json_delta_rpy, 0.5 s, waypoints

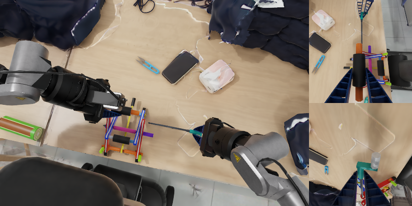R 294 -241 131, 17 39 -90, -98 -4 -20, 13. L 287 21 247, 5 -60 -80, -100 -7 -1, 27. Camera 189 -120 911, 21 6 -98, 26 -97 0

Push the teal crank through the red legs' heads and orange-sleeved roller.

{"right": {"position": {"x": -0.1, "y": 0.1, "z": -0.1}, "grip": 0.00}, "left": {"position": {"x": -7.7, "y": 2.3, "z": -106.3}, "rotation": {"roll": 0.4, "pitch": 0.9, "yaw": 0.2}, "grip": 0.00}}
